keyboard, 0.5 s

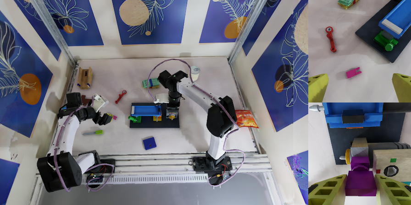R 85 825 452, 0 100 0, 5 0 100, 33. L -272 806 424, 54 69 48, 67 -1 -74, 85. Camera 949, -2 86 51, 100 2 0

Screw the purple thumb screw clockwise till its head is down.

R> f1 e45 l1 x33
